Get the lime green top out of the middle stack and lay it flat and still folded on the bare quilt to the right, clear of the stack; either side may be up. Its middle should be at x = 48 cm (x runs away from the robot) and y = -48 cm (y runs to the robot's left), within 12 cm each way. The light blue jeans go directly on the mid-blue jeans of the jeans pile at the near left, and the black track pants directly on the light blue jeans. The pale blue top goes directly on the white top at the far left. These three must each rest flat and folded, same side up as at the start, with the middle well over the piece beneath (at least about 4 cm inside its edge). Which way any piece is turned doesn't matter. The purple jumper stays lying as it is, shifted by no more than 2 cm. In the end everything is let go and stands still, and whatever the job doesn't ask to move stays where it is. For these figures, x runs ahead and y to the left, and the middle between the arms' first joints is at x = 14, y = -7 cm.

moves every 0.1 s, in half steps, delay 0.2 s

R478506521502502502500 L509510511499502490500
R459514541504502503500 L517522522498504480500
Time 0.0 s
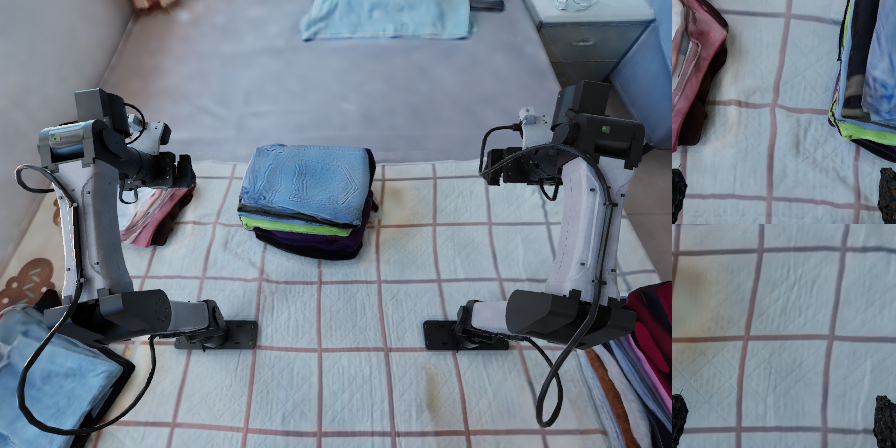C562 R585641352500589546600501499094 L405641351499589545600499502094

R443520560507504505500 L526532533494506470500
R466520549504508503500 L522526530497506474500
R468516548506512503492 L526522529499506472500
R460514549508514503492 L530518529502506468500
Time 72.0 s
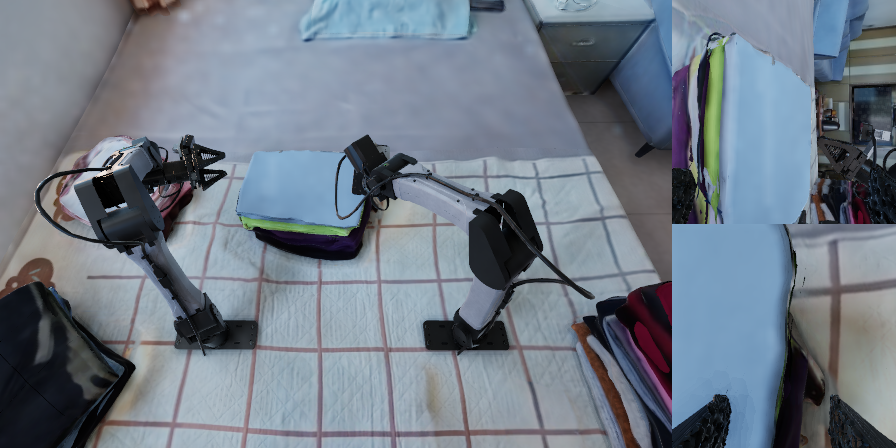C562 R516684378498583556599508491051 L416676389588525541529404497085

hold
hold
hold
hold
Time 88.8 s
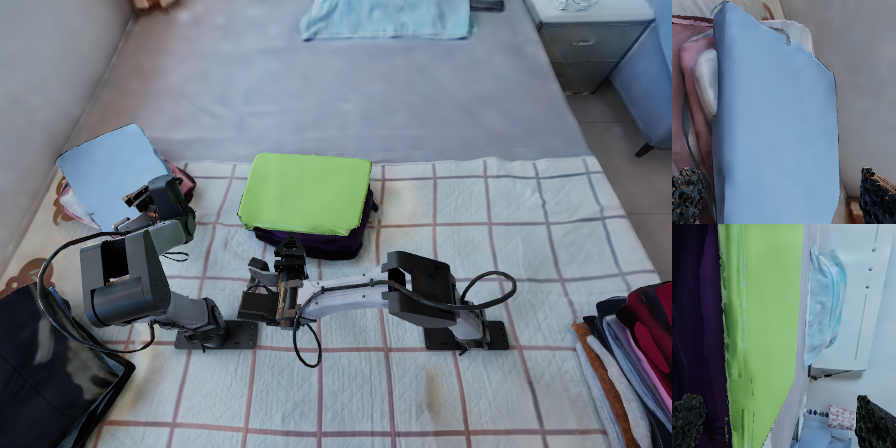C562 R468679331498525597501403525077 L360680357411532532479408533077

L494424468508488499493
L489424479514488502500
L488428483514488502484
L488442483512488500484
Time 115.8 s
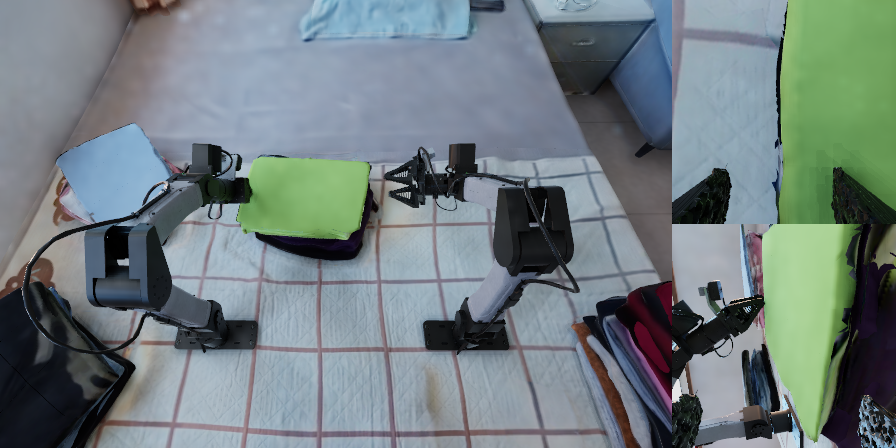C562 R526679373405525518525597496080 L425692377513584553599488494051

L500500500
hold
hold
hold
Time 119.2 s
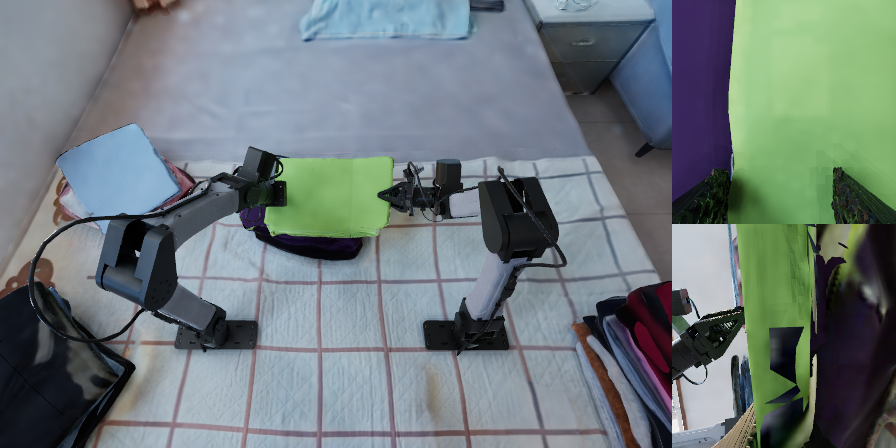C562 R521692372405525520524597496013 L450692374510584553599491495051

R500498500500500500489 L510500503
L510500503
L510500503
L512500502
L510500503
L510500503
L510500503
L510500503
L510500503
L510500503
L510500503
L510500503
L510500503
L495478505
L477458507
R498466500500500502490 L454426506511502495500
R494434501500500504490 L436400502521502493500
R488400501501500508490 L417378494532502496500
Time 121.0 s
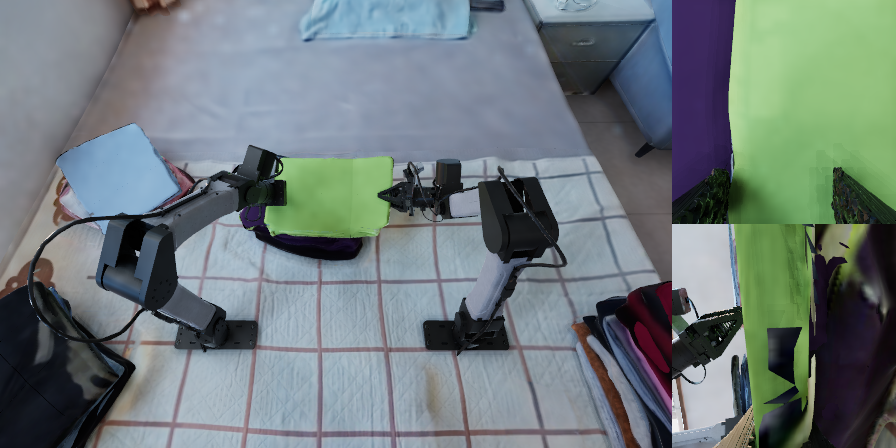C562 R521691372405525520524597496013 L450690375511584553599490495051

R482376504503500512490 L412370489538502497500
R471354508504498514490 L411380483536504499500
R463342509504498516490 L413396479534504502500
R461350509504498516490 L439436479521506503500
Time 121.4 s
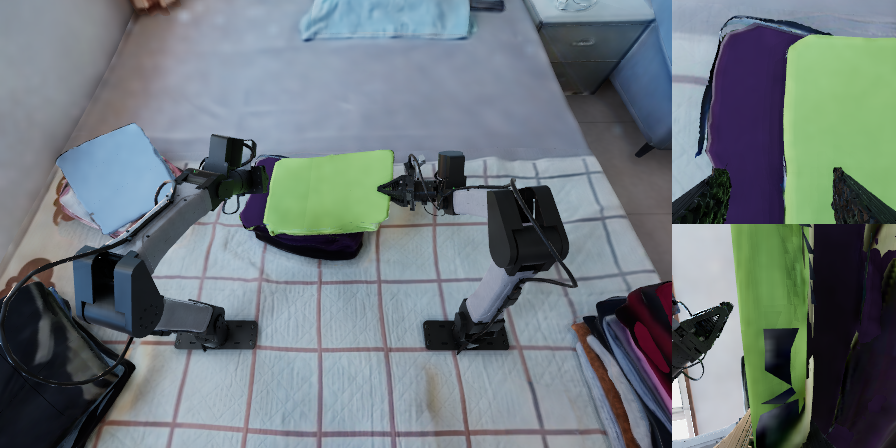C562 R520681371405524520523597495012 L439672376514574566599486494051

R463364507502500516490 L467470482511506505500
R465378508502502514490 L488496483502506504500
R475404509501502512490 L488500485
R477396509505504511490 L488500485
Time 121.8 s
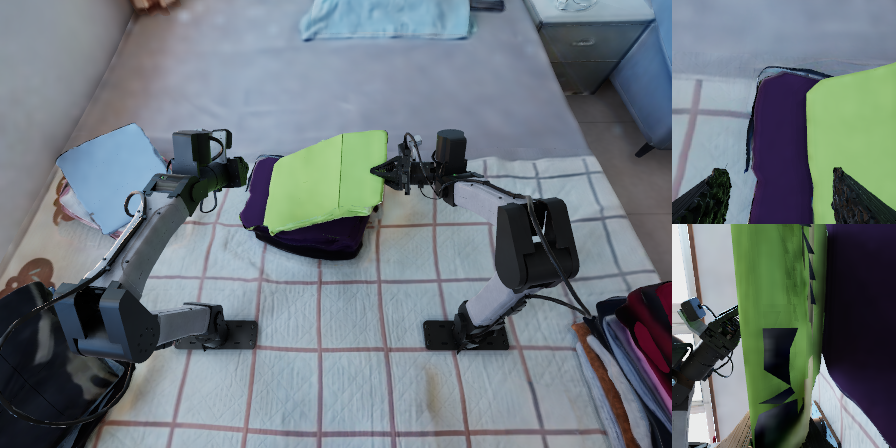C562 R513663372404519518518598495012 L431662376515566574599486492051

R479386509508506513490 L486500486
R475368507512508513490 L486500488
R481380506514508512490 L489498491
R508380503516518512490 L493498495
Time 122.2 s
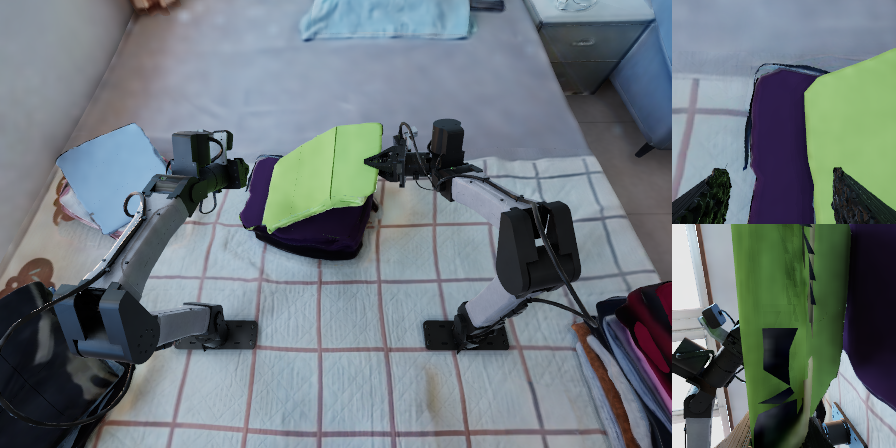C562 R509655373403518519516598491012 L431662375516566573599487490051

R536384501514528512490
R542394501513528510490
R562412496515532510490
R580442498513536506490
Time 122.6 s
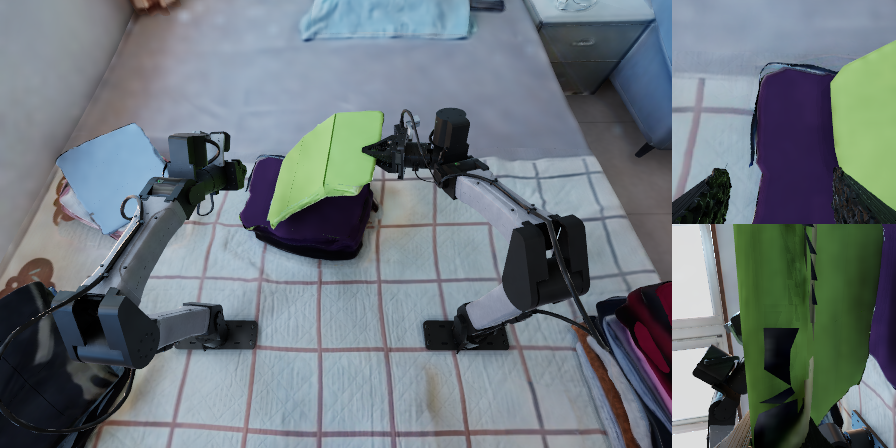C562 R509641371405515526513599491012 L430662374515566574599488490051

R592462497509540507490
R596468494509542505490
R596466490511544505490
R587464489513540504490
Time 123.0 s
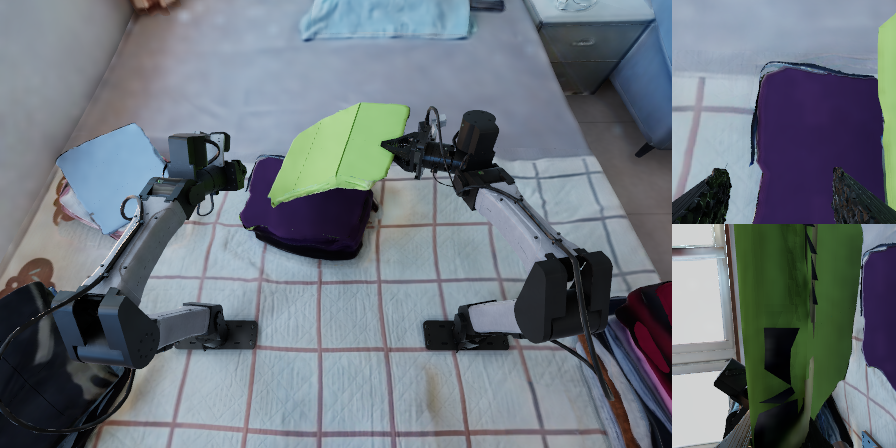C562 R520637370409514540511599490012 L430662374515566574599488490051

R588464491515542504490
R592464491515544504490
R580466494513538504490
R584466494515542504490
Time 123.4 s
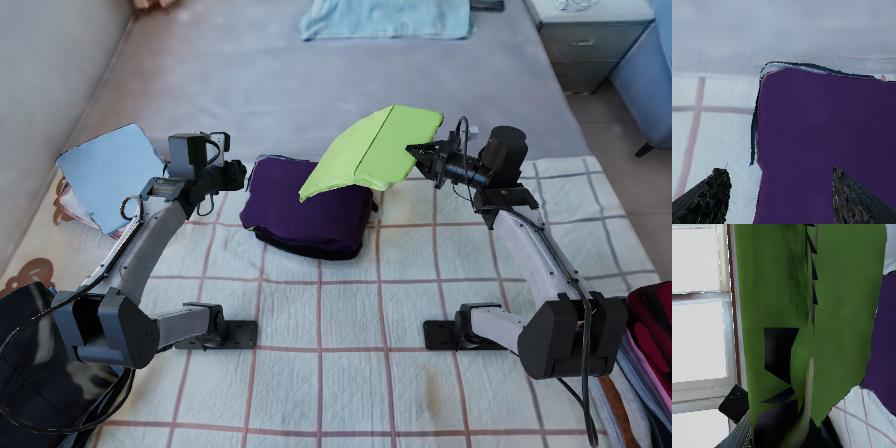C562 R533637367419515557510599488012 L430662374515566574599488490051

R588470495515544504490
R578474496513538504490
R583472500514542502490
R587474499516544502490
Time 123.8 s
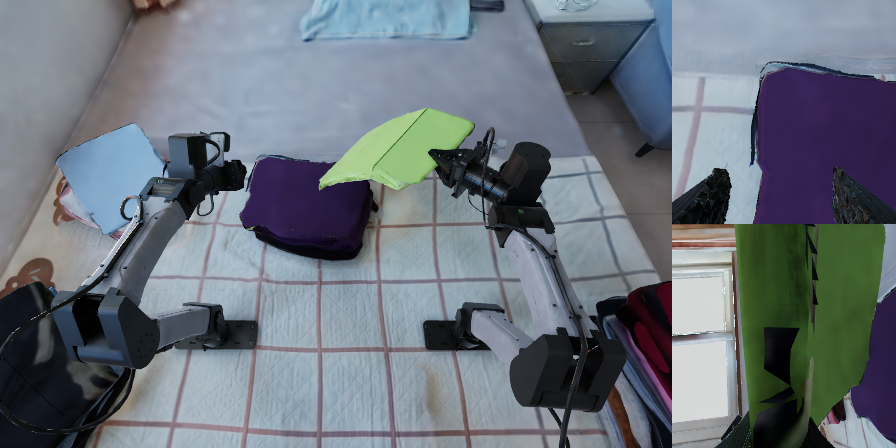C562 R546638364432516572508599486012 L430662374515566574599488490051

R578474498516538502490
R585476499516540502490
R587476503518542500490
R579478502516538500490
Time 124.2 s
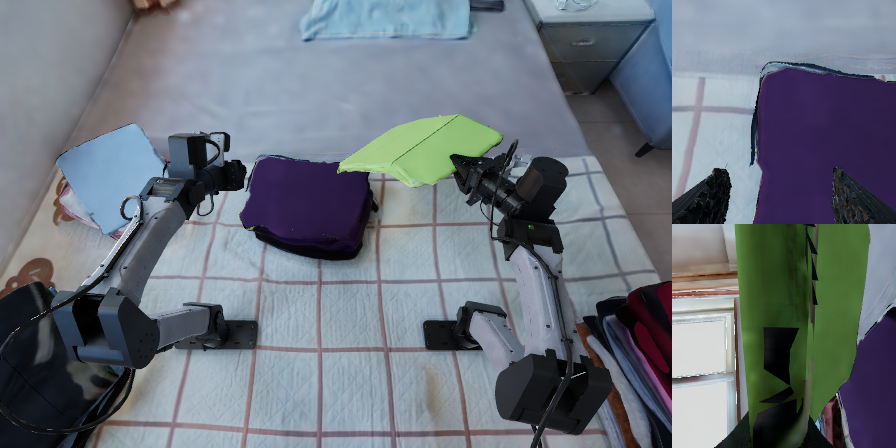C562 R557640363447517583506599484012 L430662374515566574599488490051

R583478502518540500490
R589476501520542498490
R585476501522540497490
R589476499524542495490
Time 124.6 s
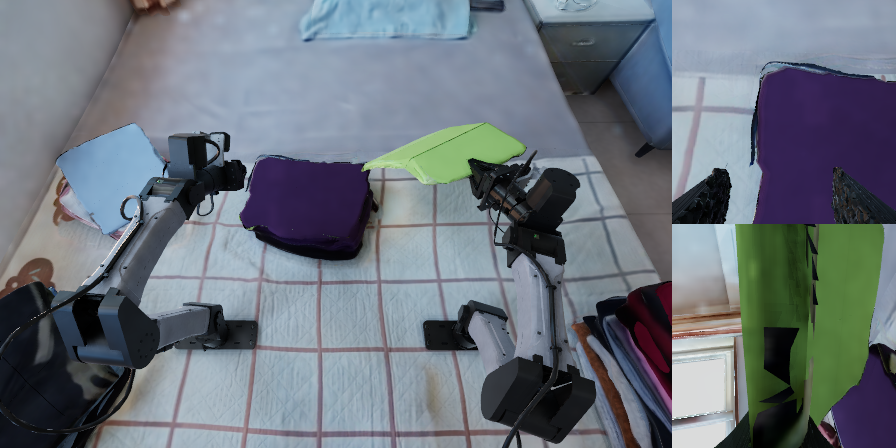C562 R570644363465519592502598480012 L430662374515566574599488490051

R590474497526542495490
R586470495527540493490
R573476485525532489490
R558486477523524487490
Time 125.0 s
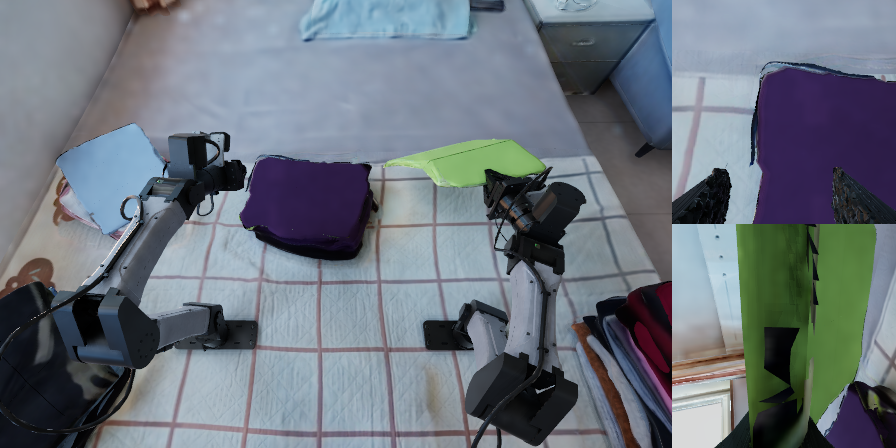C562 R581651361480523595498597476012 L430662374515566574599488490051

R550498467518518486490
R535484477520512483490
R526494479514506484490
R515508474510500485490
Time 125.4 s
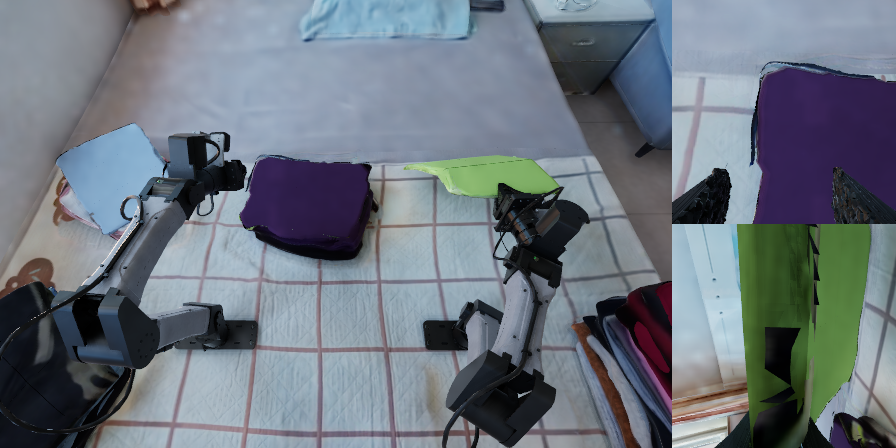C562 R590659356494526596495596474012 L430662374515566574599488490051

R516528466506500485490
R513516474508498485490
R505520479504496485490
R503528479502494486490
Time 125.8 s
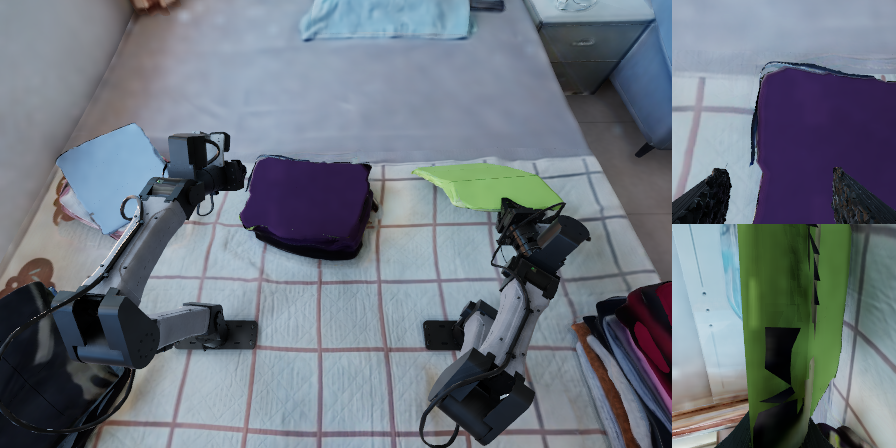C562 R594666351499530596496595470012 L430662374515566574599488490051

R503548473498494486490
R503534479500494488490
R502538484499494488490
R502540486499492488490
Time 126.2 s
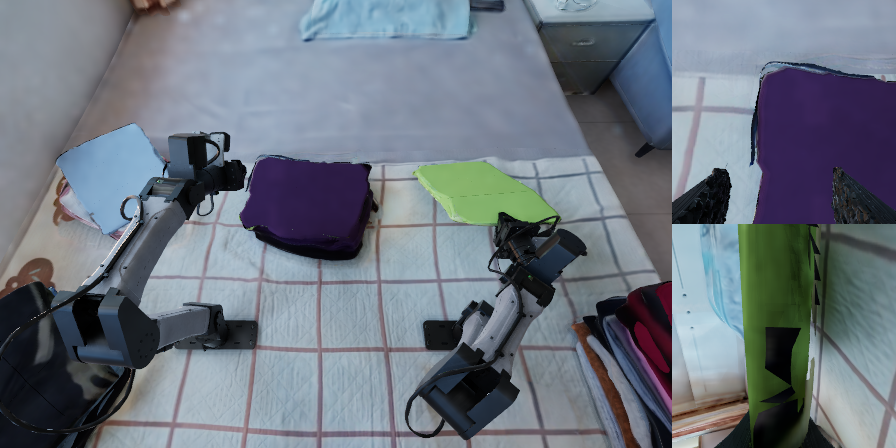C562 R594676346500536593497593464012 L430662374515566574599488490051

R502558484495494489490
R503542490499494490490
R503546494497496490490
R505554495495496491490
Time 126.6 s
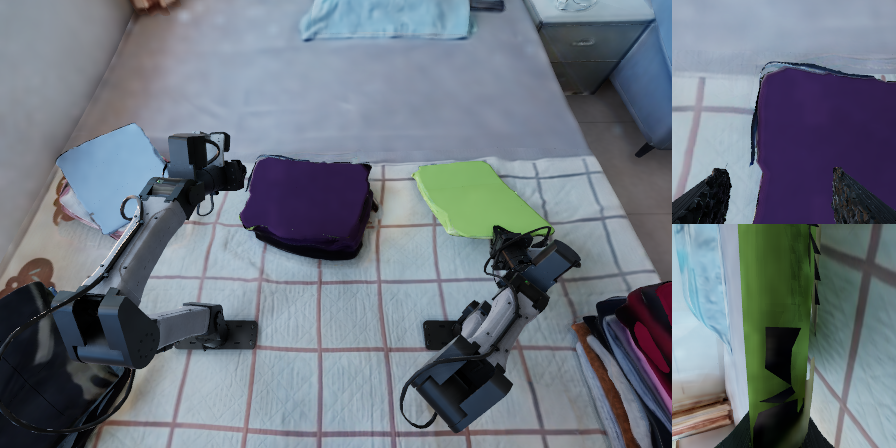C562 R594685342499542591500591458012 L430662374515566574599488490051

R508540499499496490490
R512544502499498488490
R517544506498498484490
R517534506500500486490
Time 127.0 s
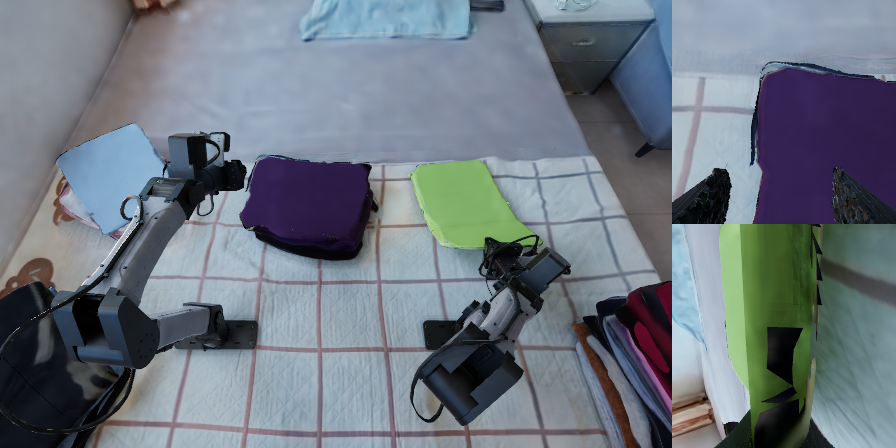C562 R593697340497550586501586450012 L430662374515566574599488490051

R519512508504502487490
R513506508505504493514
R511508511503506496512
R511508511501506496530
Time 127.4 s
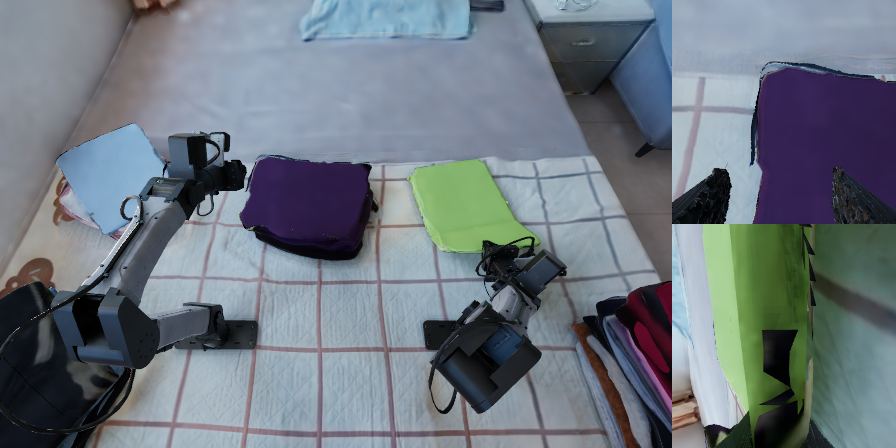C562 R594701340496551586505586449013 L430662374515566574599488490051

R516496512501506492521
R522486499489508489525
R524480483474506487514
R529476470464506484520
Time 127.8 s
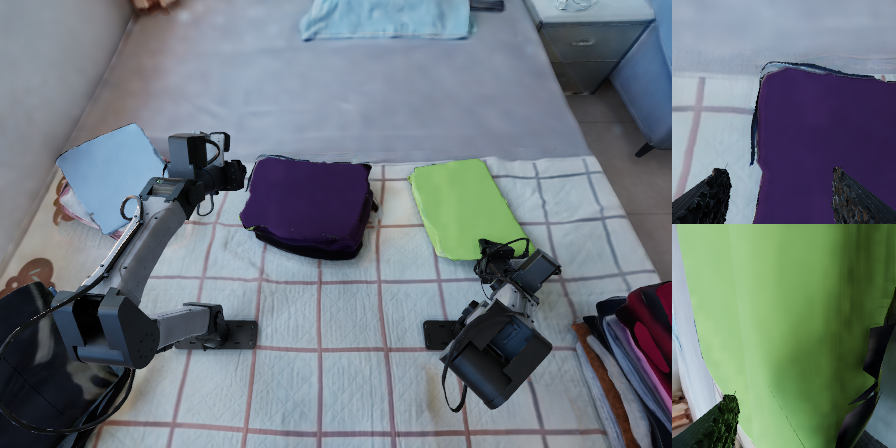C562 R592706339495557582504582443046 L430662374515566574599488490051

R525480461456504483514
R518482453452504488517
R514474450452502490511
R513458462469502492506
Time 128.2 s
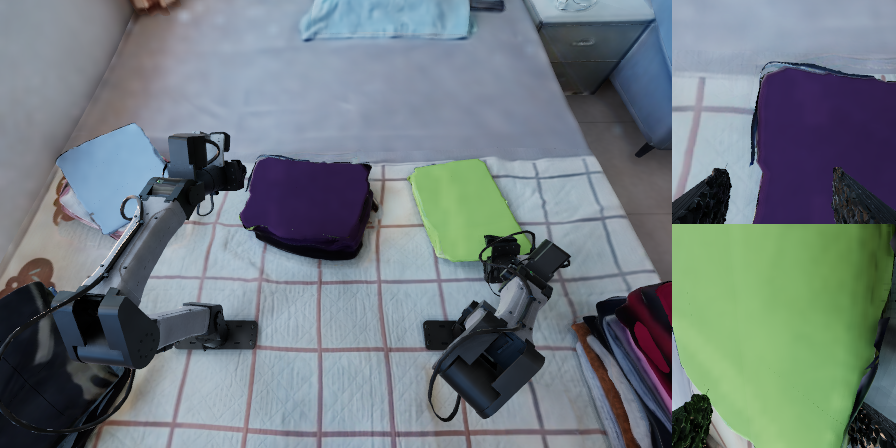C562 R595702336499570571507571430072 L430662374515566574599488490051

R511456474481504494500
R506462481490504497500
R509464489494504497500
R514464496499504494500
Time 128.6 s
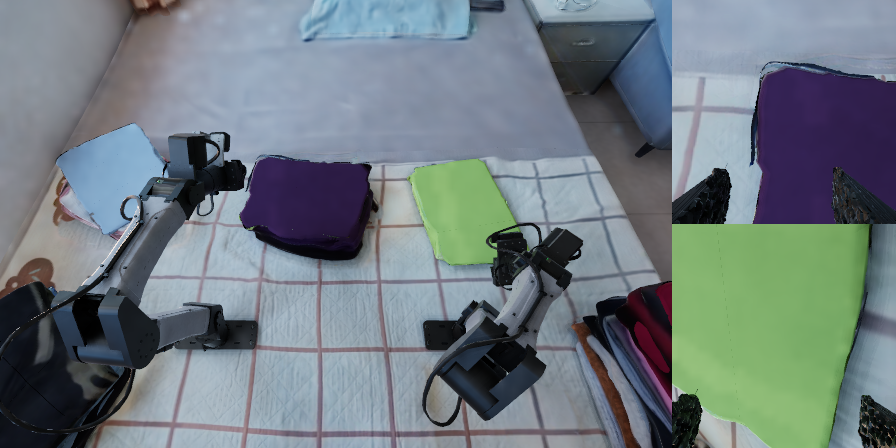C562 R595696331500580560510560420080 L430662374515566574599488490051

R516466500501506494500
R516468502503506494500
R519466504503506492500
R521466505505506491500
